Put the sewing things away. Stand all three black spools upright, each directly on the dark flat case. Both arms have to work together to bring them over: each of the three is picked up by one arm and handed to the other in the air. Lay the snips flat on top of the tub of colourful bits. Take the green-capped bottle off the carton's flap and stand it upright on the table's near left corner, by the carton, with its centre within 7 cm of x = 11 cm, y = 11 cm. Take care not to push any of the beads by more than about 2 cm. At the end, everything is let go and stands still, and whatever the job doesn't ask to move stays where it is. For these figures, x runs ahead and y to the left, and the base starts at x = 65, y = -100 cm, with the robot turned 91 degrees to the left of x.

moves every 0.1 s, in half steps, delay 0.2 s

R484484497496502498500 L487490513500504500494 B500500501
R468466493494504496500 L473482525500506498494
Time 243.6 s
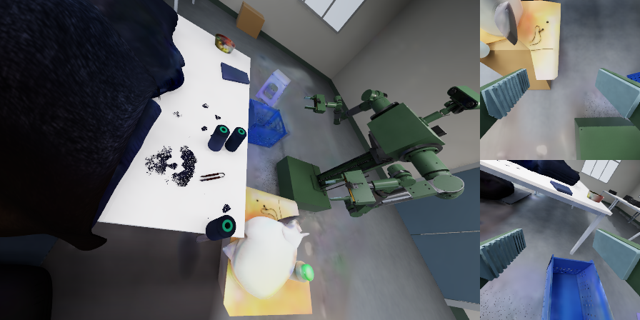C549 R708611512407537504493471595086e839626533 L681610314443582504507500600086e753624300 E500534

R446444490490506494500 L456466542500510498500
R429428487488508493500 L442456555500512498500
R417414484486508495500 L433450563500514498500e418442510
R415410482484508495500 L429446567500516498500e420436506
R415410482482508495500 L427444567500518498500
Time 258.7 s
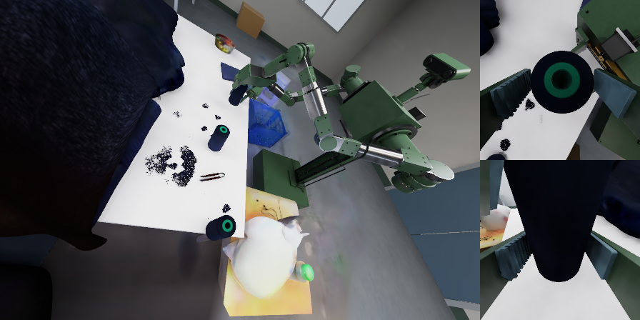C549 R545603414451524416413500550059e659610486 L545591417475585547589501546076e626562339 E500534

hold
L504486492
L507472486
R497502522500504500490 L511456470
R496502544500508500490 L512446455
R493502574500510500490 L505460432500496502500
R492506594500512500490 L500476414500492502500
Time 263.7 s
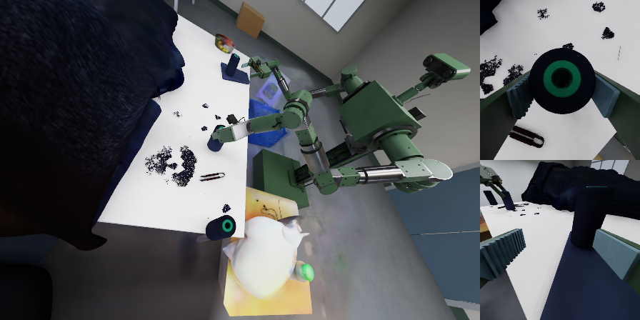C549 R563603488427524436434500575086e686625520 L529603345465585539575501567057e628577303 E500534

R494490400500486500500 L512448546500506500490
R490490402500486500500 L520454583500510500490
R486490403500488500500 L527472609500512500490
R482490403500488500500 L529486619500512502490
R482490403500486500500 L529494623502514500490
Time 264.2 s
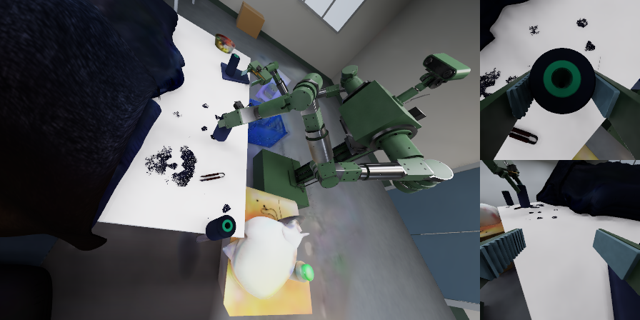C549 R561602463436525427425501566086e680624510 L533593360467585541578500562057e626573310 E500534

R480488403500486502500 L529496623502514500490
R480488403500486502500 L531496623500514500490e505492578
R480488403500486500500 L531494623500514500490e505486578
R482490413500488500500 L529494619500512500490
R485490421500490500500 L527494611500512500490
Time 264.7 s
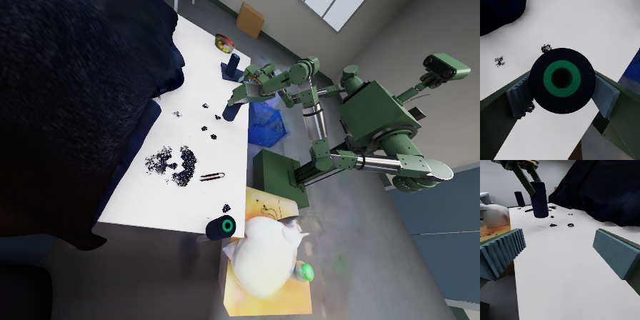C549 R556600437446525420417501556086e671620499 L541592392472585545585500552057e626570326 E500534

R487492440500492500500 L522494587500510500490
R490494456500494502500 L517494563500508502490
R495496478 L507496532
R500498492 L502498508
hold
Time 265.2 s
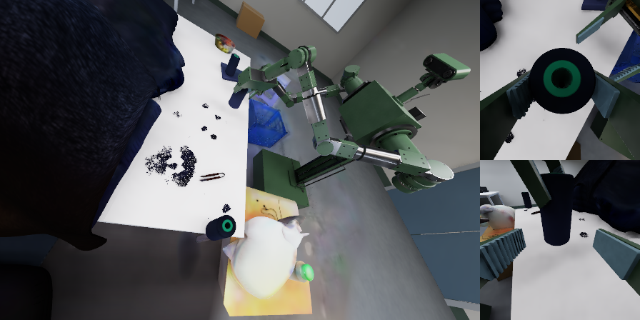C549 R553599424451525417414500551086e665615492 L546591412475585547589501546057e627566338 E500534

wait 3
R489504482
R480508465
R474512451
R470512443
R474510447
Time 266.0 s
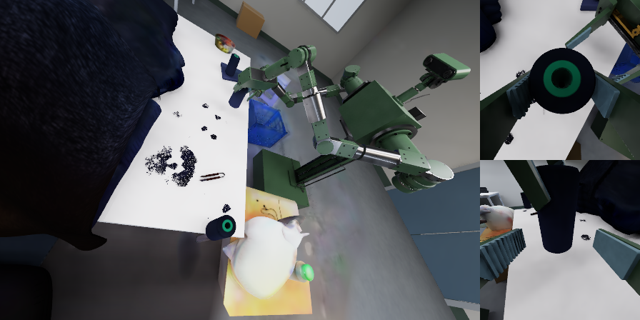C549 R550600418450524417414500551086e663613489 L546591412475585547589501546057e627566339 E500534

R478508455
R487504477498500498460
R496498494498500498460
R500498500500500500460
R500500500500500500460
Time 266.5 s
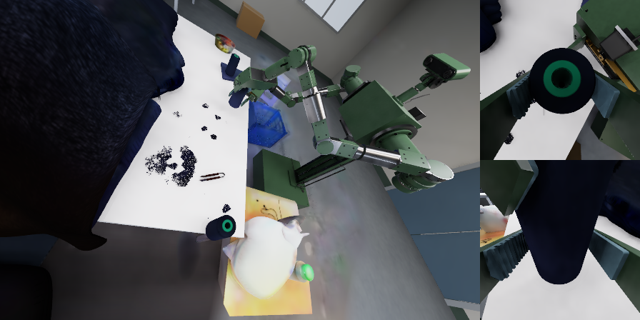C549 R545603408451525416414501551060e659610483 L546591412475585547589501546057e627566339 E500534

R500500500500500500460
R500500500500500500460
hold
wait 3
L500500500500500500520
L500500502500500500520
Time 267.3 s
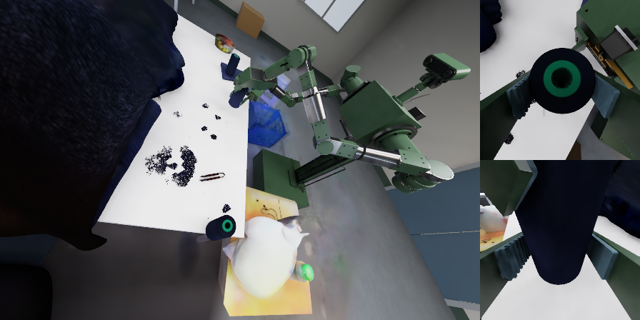C549 R545603408451525416414501551060e659610483 L546591412475585547589501546057e627566339 E500534

L500500500500500500515
hold
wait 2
L506480490
L511462479
R507500522 L516448455500496500500
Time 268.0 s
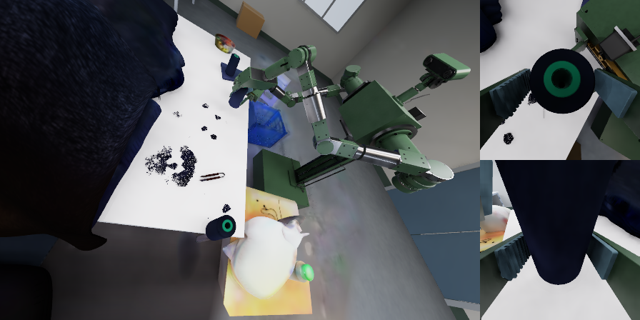C549 R545603408451525416414501551060e660610484 L546590412475585547589501545077e627566337 E500534

R514500543500504500490 L517440431500494500500
R519500577500508500490 L512464405500490500500
R528504597500510500490 L505488390500486500500
R531504611500512500490 L503506382500484498500
R533504615500510500490 L501510382500484500500
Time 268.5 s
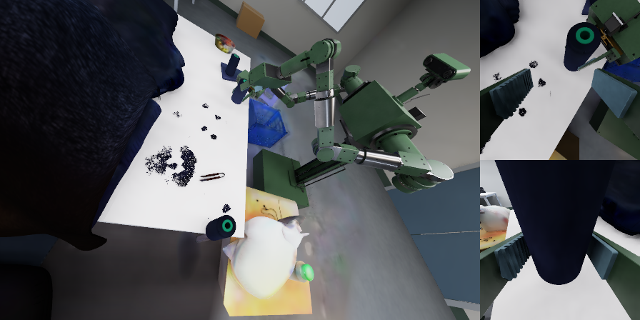C549 R549601422447524419416500555060e665615490 L550579392472585545586501551077e626569328 E500534

R533504617502510500490 L501512382500484500500
R531504617502512500490 L503512382500482498500
R527504617500512500490 L503510382500482498500
R523502619500510500490 L503510382500484500500
R519502619500510500490 L501510382500484500500
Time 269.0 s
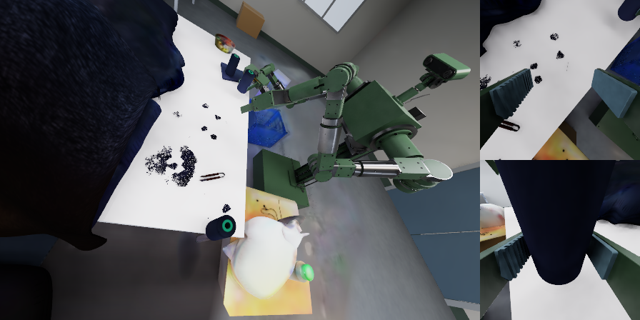C549 R557602449440524424421500562060e674622503 L550580365466585541578501563077e628578313 E500534

R515502619500512500490 L503510382500484500500
R511502620500512500490 L503508382500484500500
R507502622500512500490 L503510382500482500500
R501502622500512500490 L503510382500482500500
R499502620502512500490 L503508384500484500500
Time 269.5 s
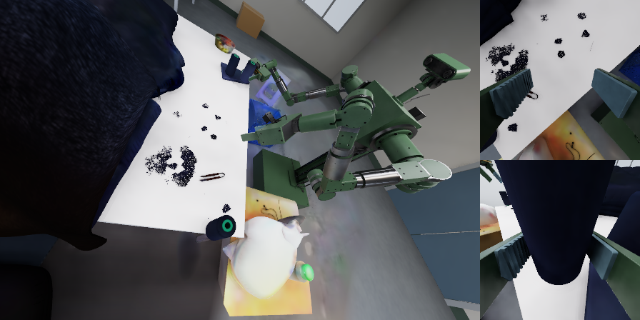C549 R561602483432523431429500570060e682623519 L551583331460585535567501575077e632584295 E500534

R497498620502512500490 L503508384500484498500
R495498620500510500490 L503508382500484498500
R481502615500510500490 L503508382500484500500
R469504607500512500490 L503508382500484500500
R446506536500508500490 L503508382500484500500
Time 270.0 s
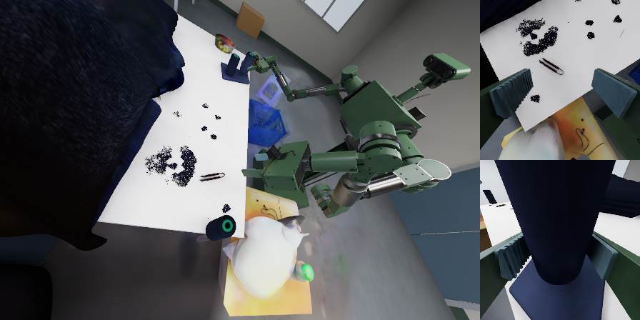C549 R559604514426525438436501577060e683620529 L551585300456585529555500584077e638586280 E500534

R425510473 L503508382500482500500
R440514457 L503508390500484500500
R461516470 L503508396498486500500
R479524485 L503504420500488500500
R492526494 L502502442500492500500
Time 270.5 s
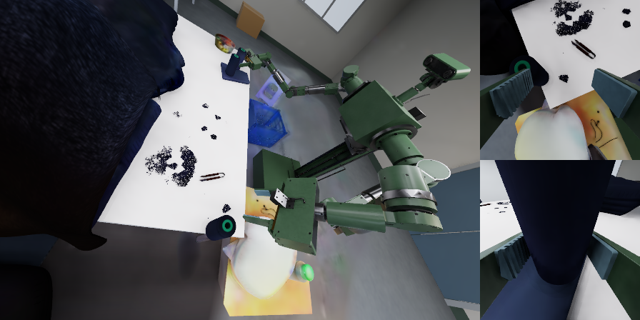C549 R546607515424525440439500579060e675616529 L552587274452585523544500590077e643585269 E500534

R498516496 L501502470
R500504498 L502500492
hold
hold
hold
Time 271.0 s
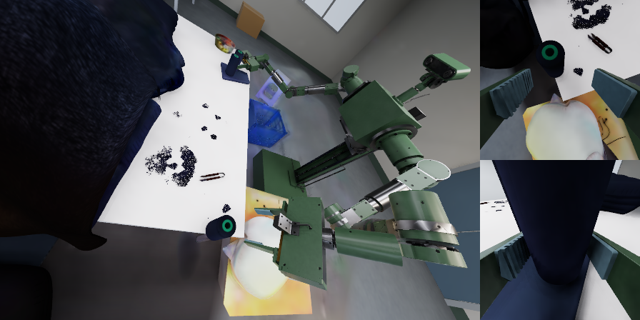C549 R544610514423524440439500579060e674616528 L552588263451585520539501592077e645583264 E500534

R500500500500500500514 L482504493
R500500500500500500514 L465508485
R500500500500500500510 L460514490
L460522494
R517494513 L466532501
R533486527 L474536507
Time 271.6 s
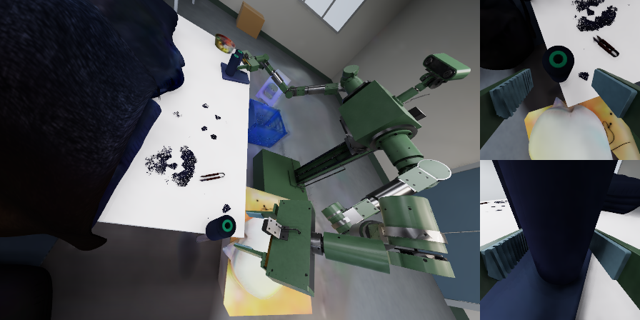C549 R544610514423524440439500579074e675616529 L545591260451585520539500592077e643581264 E500534

R552480542 L476538509
R564476551 L476540509
R556482546 L480536509
R543486534 L482532509
R523492519 L490518504
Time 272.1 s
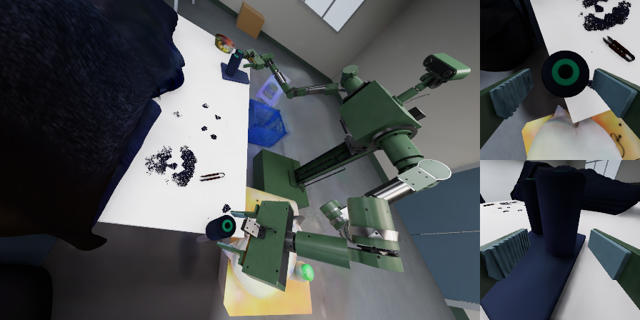C549 R556605523423524441439500579074e681618533 L538600262451585520539500592077e642582266 E500534

R506500506 L498506502
hold
hold
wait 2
R512498493500500500512 L500500500500500500460
R523498483500498500512 L500500500500500500460
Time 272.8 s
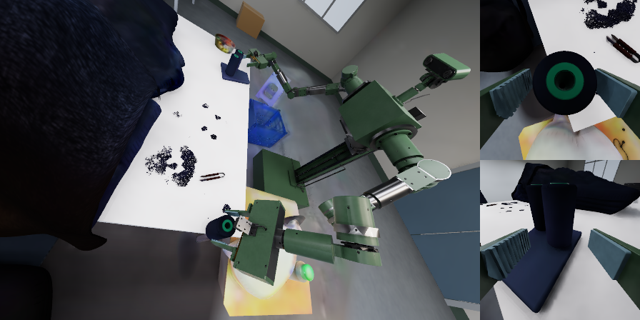C549 R559604526423524441439500579074e686619535 L537603263451585520539500592077e642583268 E500534

R532500465500498500505 L500500500500500500460
R538500452500496500500 L500500500500500500460
R531500433500494500500 L498500500500500500460
R521498421500492500500 L500498500500500500460
R508496414500492500500 L500474506
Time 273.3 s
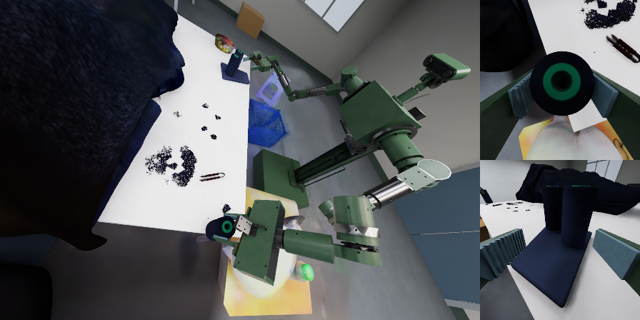C549 R566603518424524439437500578086e690622533 L537603263451585520539500592056e642583268 E500534

R498496412500492500500 L500454510
R494496410500492500500 L500448548500506502490
R492494410500492500500 L504454584500512500490
R490492410500492500500 L505474610500516500490
R490494412500492500500 L505490622500518500490
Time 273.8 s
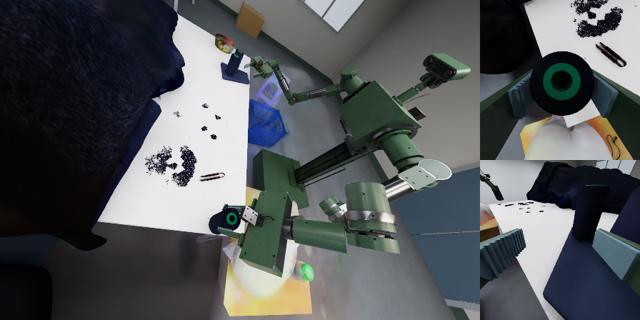C549 R567603493430524433431500572086e689626523 L538595272453585522543501590056e639581271 E500534

R490494412500492500500 L505496626500518500490
R488494412500492500500 L505498626500518500490
R486494413498492500500 L505498626500520500490
R484492411498492500500 L505498626500520500490
R484492411500492500500 L507496624502518500490
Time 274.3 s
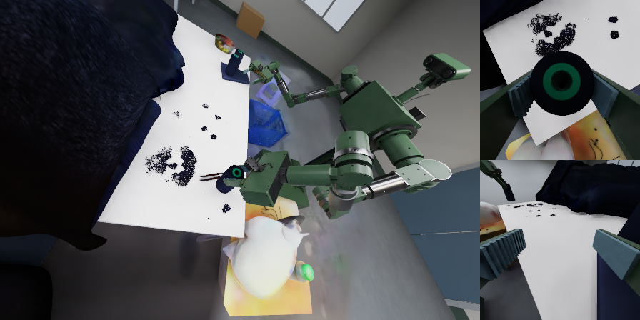C549 R564602470435524428426500567086e683625513 L539593305457585530558501582056e635583284 E500534

R484492413500492500500 L507496626502518500490
R482494413500492500500 L505496626500518500490
R482494413500490500500 L505496626500518500490
R482492413500490502500 L507496624500518500490
R482492413500492502500 L507496624500518500490
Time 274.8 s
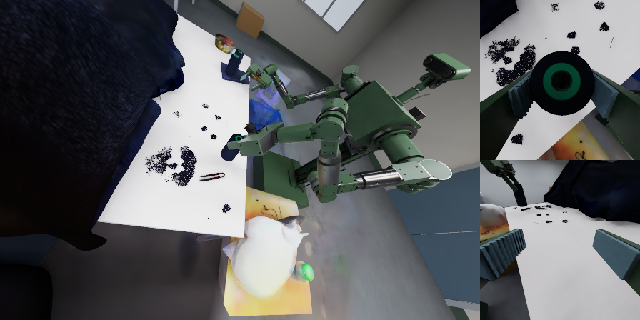C549 R560601447441525423421501561086e676623502 L541593337463585537570500571056e631583299 E500534

R482492413500492500500 L507494626500520502490
R482492413500492500500 L507494626500520502490
R482492413500492500500 L507496626500518500490
R482492413500492500500 L507496626500518500490
R485492423500494500500 L507494620500518500490
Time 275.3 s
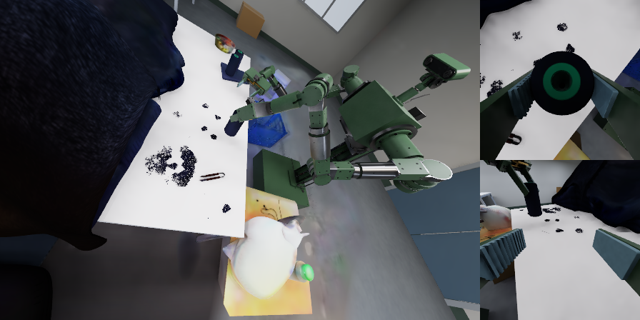C549 R555600425446525419417501555086e669618491 L543592370469585543581500558056e628579315 E500534

R487492434500494500500 L507494614500518500490
R490494450 L504494588500514500490
R492494462498496502500 L503494564500508500490
R497498480 L501496532
R500498494 L500498510
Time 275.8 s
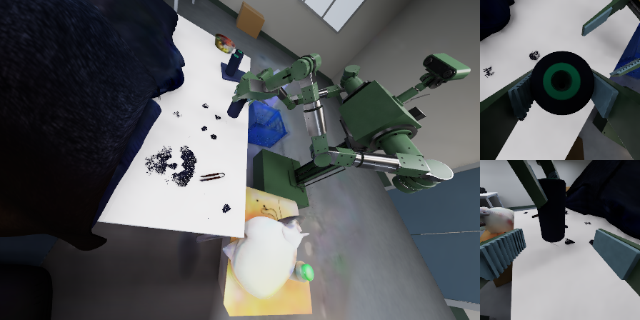C549 R552599409450524417414500551086e664614484 L544591396475585546588500547056e627572329 E500534

hold
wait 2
R489504482
R478510465
R472514449
R468516443502500498500
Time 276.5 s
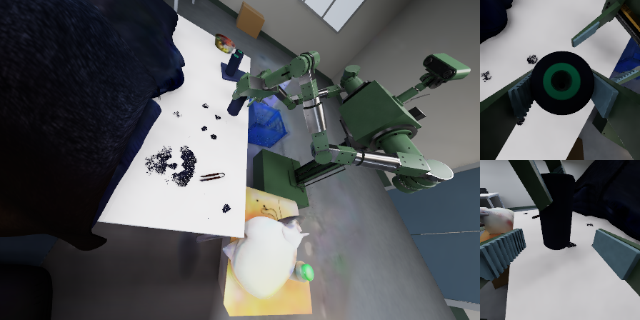C549 R550600405450524417414500551086e662612480 L544591396475585546588500547056e627570330 E500534

R472512449
R476508457
R487504477500500500460
R496500492500500500460
R500500498500500500460
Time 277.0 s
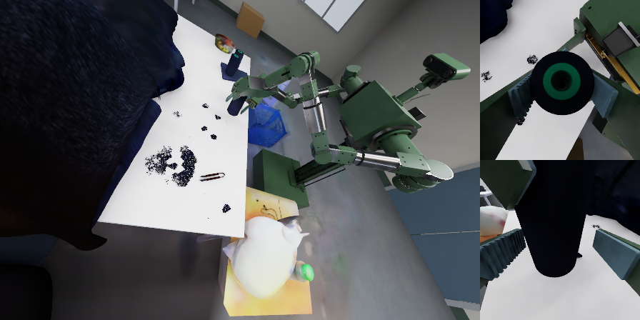C549 R543603394451525417414501551071e658606475 L544591396475585546588500547056e627570330 E500534

R500500500500500500460
R498500502500500500460
R498500502500500500460
R500498500
hold
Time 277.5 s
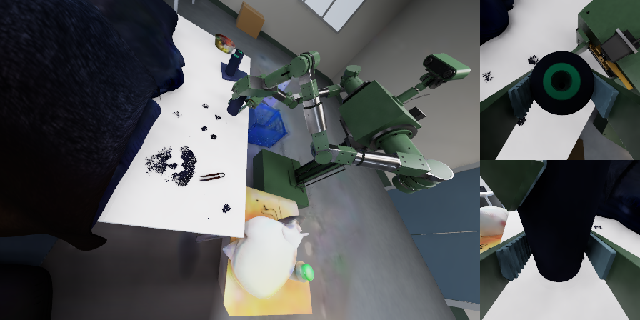C549 R544603393451525416414501551058e658606474 L543591396475585546588501547056e627570330 E500534

hold
hold
L500500500500500500520
L500500500500500500520
L500500500500500500515
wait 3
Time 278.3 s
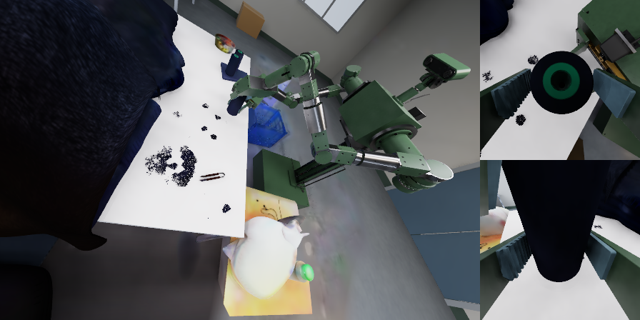C549 R543604393451525417414501551058e658606474 L544591396475585546588501547075e626570330 E500534

L504486494
L507474486
R507500522500504500490 L513460473
R516500543500510500490 L514450463500496500500
R525504575500518500490 L512462443500482500477
R534504597500522500490 L511478427500472500477
R539508608500524500490 L507504424500466500490
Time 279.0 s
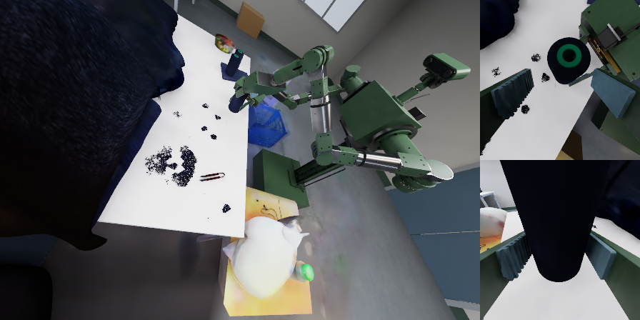C549 R546601401445524420418500557058e664612477 L547581389472585545586501551062e626571327 E500534

R539508612500526500490 L501518428500462500500
R539508614500526500490 L501526430498462498500
R541506614502524500490 L501526430498462500500
R541504614502524500490 L501526430500462500500
R539504614500526500490 L501526430500462498500
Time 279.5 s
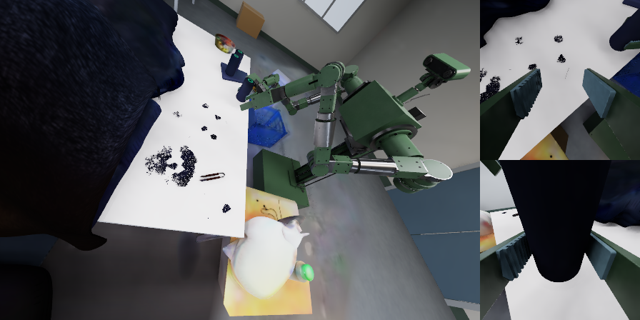C549 R555602428430524433431500572058e679624486 L548584372460585535566500575053e629580321 E500534

R541506614500526500490 L501524432500460498500
R541506614500526500490 L503524430498460500500
R541504614500526498490 L503524430498462500500
R541504614502526498490 L501524430500462498500
R541502614502526500490 L501524432500462498500
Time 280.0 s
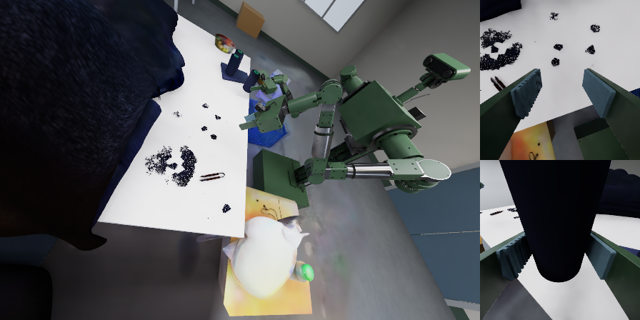C549 R565602458416524451450501587058e695632494 L548590353451585518535500594053e634589317 E500534

R541504614500526500490 L503524430500462498500
R541504614500526500490 L503524430500462500500
R541504614500526500490 L503524430500462500500
R525504611500526500490 L503524432500462498500
R509506610500526500490 L501524432500462498500
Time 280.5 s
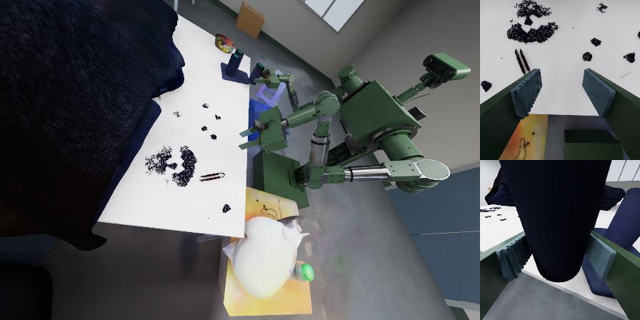C549 R577602491406524475474501597058e708635500 L548596333449586498496500600053e637595314 E500534

R461512562500516500490 L501520440500466500500
R419514515 L502518446500470500500
R428514495 L502514460500478498500
R452516496 L503510470500484498500
R476524497 L501504486500492500500
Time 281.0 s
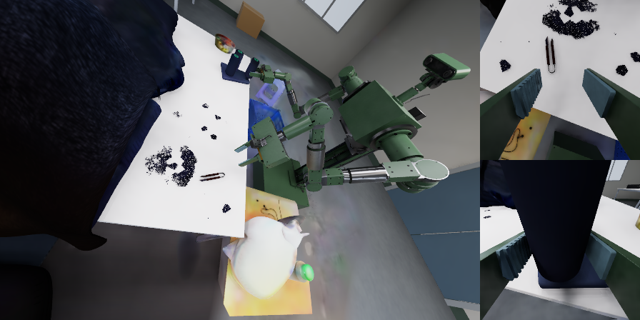C549 R568606506404525487487501599058e708635502 L548601320451586485469499595053e639597313 E500534

R490528498 L500500496
R498516498
R500506498
hold
hold
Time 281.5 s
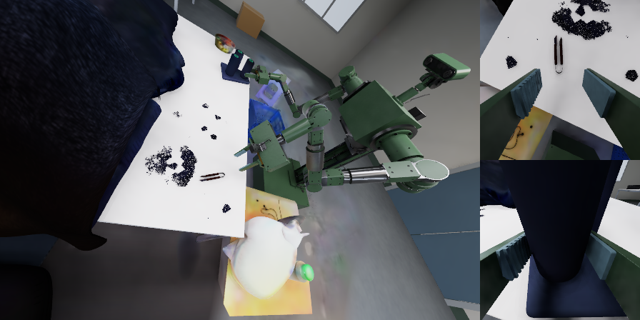C549 R563610505404524487487501599058e705634502 L549602317453586483464499593053e639598312 E500534

R500500500500500500514 L484518491500500500495
R500500500500500500514 L467536481500500500495
R500500500500500500510 L455552474498498500500
L445560470
R520492503 L457554474
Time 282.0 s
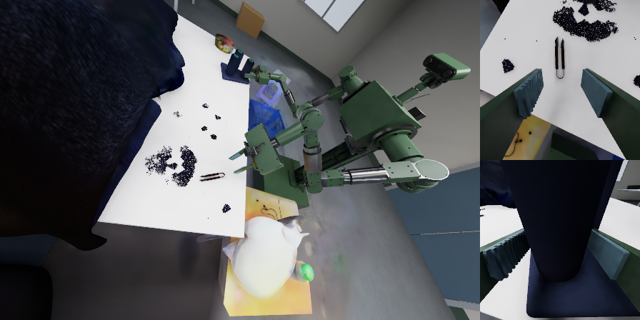C549 R563610505404524487487501599072e706635502 L543608313453586482464500593049e639598310 E500534

R542486506 L471544481500498498500
R566480507 L484534489
R581476513 L492528494
R569482511 L496526498
R552488508 L498528500
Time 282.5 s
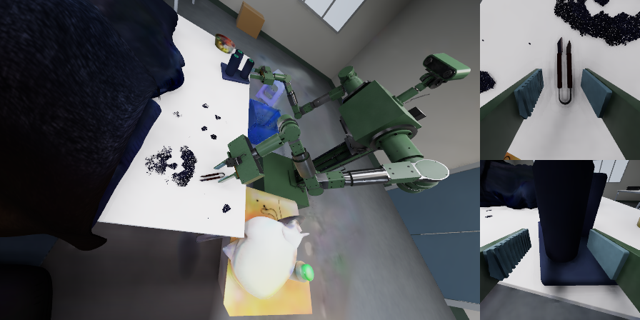C549 R576606506404523487486501599072e712636503 L535619309453586481463500593049e640598308 E500534

R528494503 L500516500
R508498502 L500506500
hold
hold
hold
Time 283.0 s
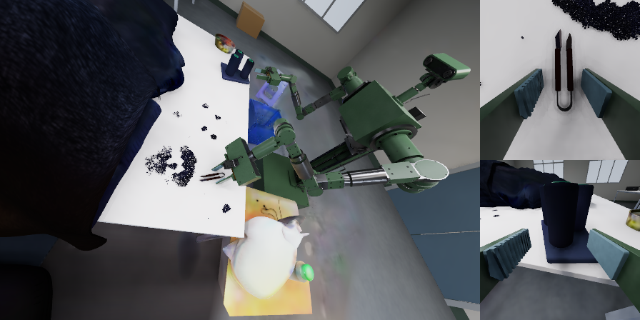C549 R582604507404524487487500599072e719636505 L535623309454587481463500593049e641600308 E500534

R502500490500496498471 L500500500500500500460
R503498480502492496471 L500498500500500500460
R503496468502486496486 L500498500500500500467
R502496458502480496500 L500500500500500500479
R504496448502476494500 L500500500500500500479
R504494442502474494500 L500500500500500500479
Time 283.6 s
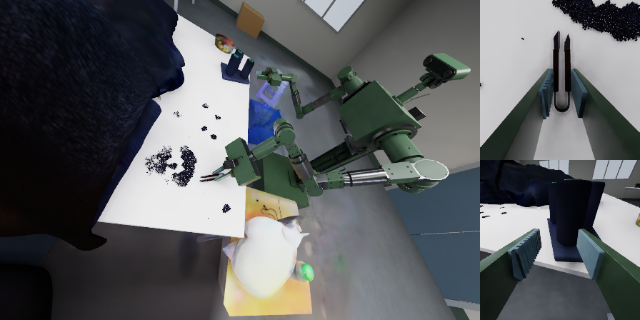C549 R583604501406527478477501597045e716636508 L535623309453586481463500593021e640599308 E500534

R499492436504472494500 L500476500
R497494434504470494500 L500452502
R495492434504470494500 L505442530500518502490
R493492434504470494500 L510442558500536502490
R489492434504470494500 L515466575500546500490
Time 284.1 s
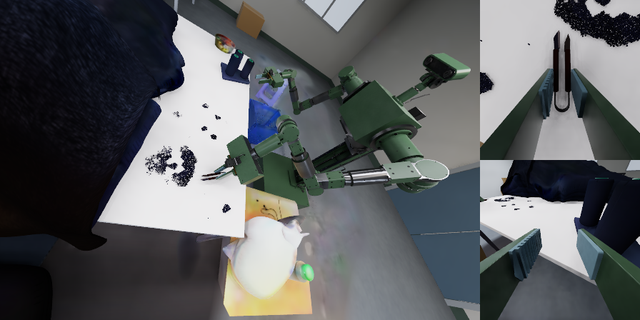C549 R583603486416533457455501589044e708634515 L536618310453586482465501594021e639598308 E500534

R487492434504470494500 L516486583500550500490
R483490435506470494500 L518494587500552500490
R481490435506470494500 L518496587500552500490
R479490435506470496500 L518494585500552500490
R479492435506470496500 L518494585500552500490
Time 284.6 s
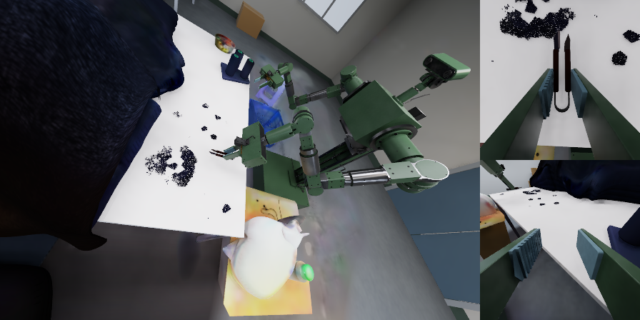C549 R580602466435541436430501572044e689627517 L540611332450586506513501599021e639598308 E500534

R475490433506470496500 L518494587500552500490
R473490433506470496500 L518494587502552500490
R471490435506470496500 L518494587502552500490
R471490435506470498500 L518494585500552500490
R469490435506470498500 L518492585500552500490
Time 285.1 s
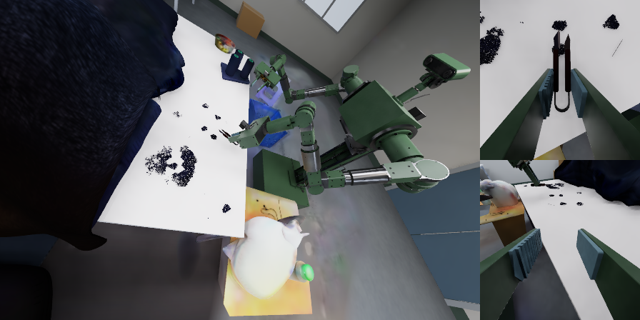C549 R574601451454547424415501552044e672619514 L545610353458587527555501584021e638596309 E500534

R467490435508470498500 L520490587500552500490
R463490440508472498500 L520490587500552500490
R461488440506472498500 L518492587500552500490
R464490444506474500500 L518492585500552500490
R464490446506476500500 L518490587502552500490
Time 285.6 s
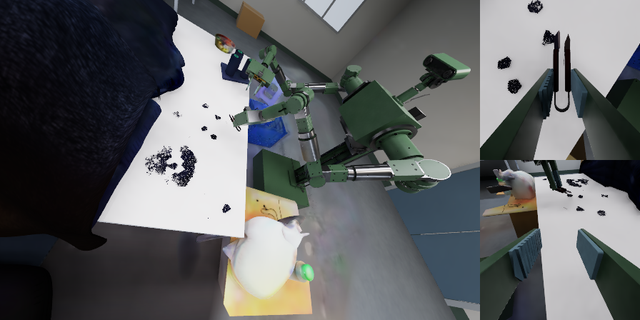C549 R564600433480553418403501525044e652602505 L550609378478587544590501543021e632586316 E500534

R468492453506480500500 L518490583502548500490
R472490461504482500500 L517490579500546500490
R479492471502486500500 L513490562500536500490
R483492477502490500500 L510490544500526500490
R491496488 L505494522500512500490
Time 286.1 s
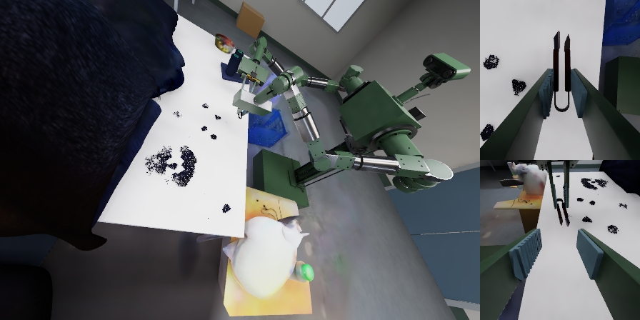C549 R557599422495557418400501507044e639585497 L555608398499587550600501501021e626572325 E500534

R498496496 L500496508
hold
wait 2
R499510484
R499522468
R500528460
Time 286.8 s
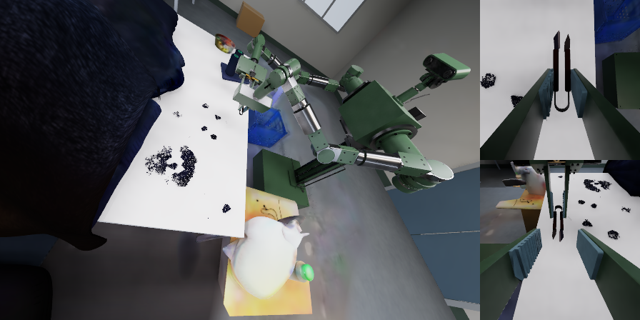C549 R556599420497557418400501505044e637580494 L555607401501587550600501496021e625568329 E500534

R500528458
R498526460
R498524462
R499514478500500500460
R502504492500498500460
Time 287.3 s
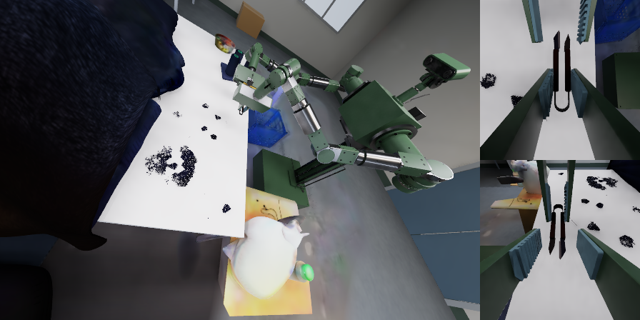C549 R555606411497557418400501505044e637580489 L555607401501587550600501496021e625568329 E500534

R500500500500498500472
R500500500500500500480
R500500500500500500480
R500500500500500500480
hold
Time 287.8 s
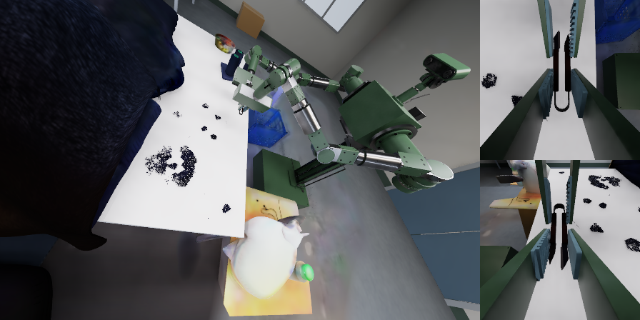C549 R555607408497557418400500504021e637580487 L555607401501587550600501496021e625567329 E500534

hold
hold
hold
L500500500500502500522
L500500500500502500522
L500500500500500500516
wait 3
